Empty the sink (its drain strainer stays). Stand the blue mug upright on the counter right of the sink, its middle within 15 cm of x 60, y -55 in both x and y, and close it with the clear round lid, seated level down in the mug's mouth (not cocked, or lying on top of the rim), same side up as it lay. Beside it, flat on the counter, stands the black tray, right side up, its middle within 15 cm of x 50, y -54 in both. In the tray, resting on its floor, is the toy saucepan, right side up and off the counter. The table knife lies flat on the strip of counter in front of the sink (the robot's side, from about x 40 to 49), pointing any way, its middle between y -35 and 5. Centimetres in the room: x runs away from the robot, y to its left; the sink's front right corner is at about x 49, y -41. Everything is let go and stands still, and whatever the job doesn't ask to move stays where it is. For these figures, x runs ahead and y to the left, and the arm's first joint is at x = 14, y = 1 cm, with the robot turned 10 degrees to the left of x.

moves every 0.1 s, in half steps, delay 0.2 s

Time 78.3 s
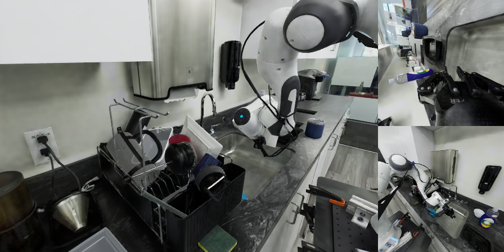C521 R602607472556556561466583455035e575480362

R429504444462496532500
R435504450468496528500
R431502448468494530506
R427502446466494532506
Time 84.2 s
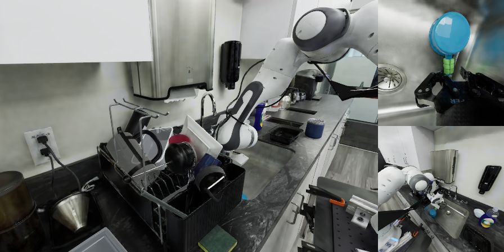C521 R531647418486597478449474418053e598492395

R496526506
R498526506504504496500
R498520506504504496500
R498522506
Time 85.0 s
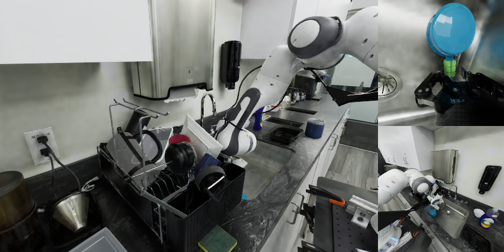C521 R530652417485597478448474419053e597496396

R502510508
R502508508
R500506506
R500504504
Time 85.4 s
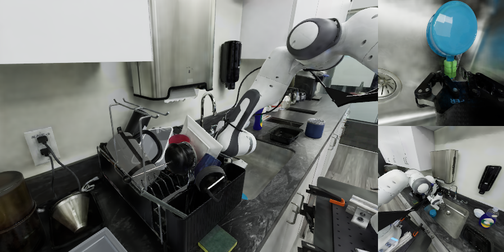C521 R530653417486597479447474419053e596497396

R500504502500500498460
R502502502500500500460
R504500502500500500460
R504500500498500500460
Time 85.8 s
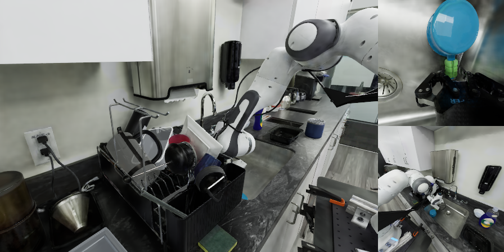C521 R530654418487597480446476419046e595498396

R502498500498500500464
R502498500498500500464
R502498500498500500464
hold
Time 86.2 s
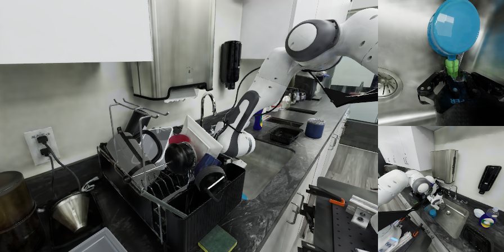C521 R530654418487597480446476419036e595498396

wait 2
R500498496
R498498494
R498498494
R498498494
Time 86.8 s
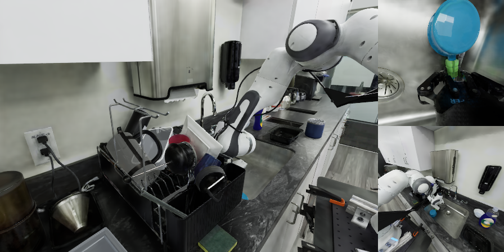C521 R530654419487597480446476419036e595498396

R498500494
hold
hold
hold
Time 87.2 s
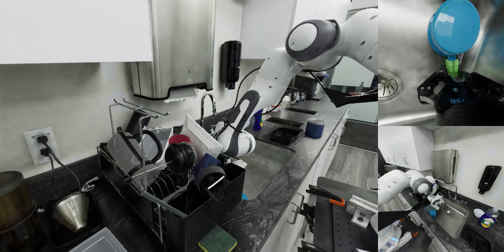C521 R530654418487597479446476419036e595498396

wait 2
R506470508506498506490
R511440515511498509490
R528418527519502513490
R544406534523504515490
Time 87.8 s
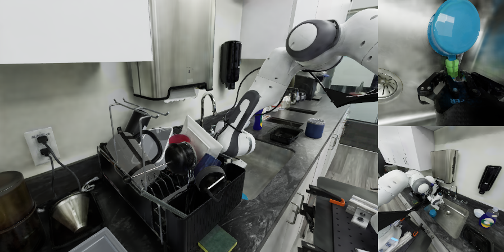C521 R530654418486597480447475419036e596497396

R566416540527508513490
R583432543527512511490
R578450536525510509490
R580462540524512507490
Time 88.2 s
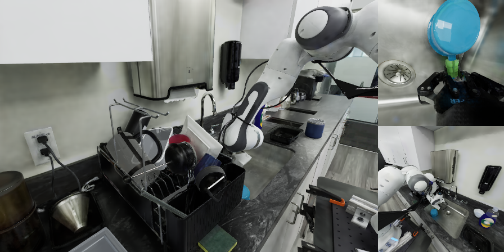C521 R532645424479597488446478418036e601490396

R583468545526512507490
R577470546526512505490
R581468548526514505490
R581466552528514504490
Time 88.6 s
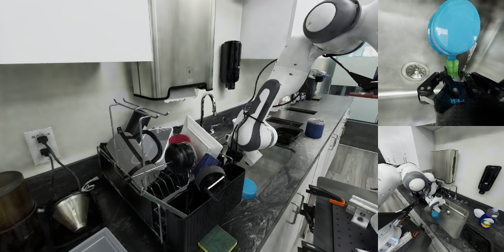C521 R543641431474597499442484420036e608486397

R575464548526514505490
R579462548526514505490
R583460549526516507490
R570464538522514505490
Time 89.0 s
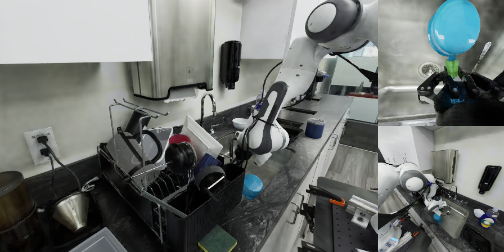C521 R554639440472595514436492423036e611484397

R569464522518510505490
R567462510516508507490e540478500
R568458496514506507490e550474499
R571456488512504507490
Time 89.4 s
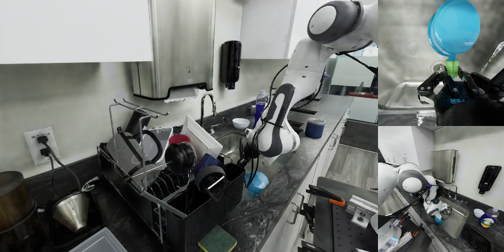C521 R564637446471592524432498427036e615484398

R567450480510502503490
R563444478508500502490
R555430477504500498490
R549420479502498496490
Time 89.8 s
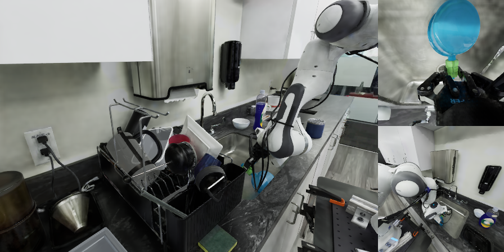C521 R572635446469591528430498428036e621484400

R553416473498498492490
R558416467493498488490
R568416460487500485490
R576418454483502481490
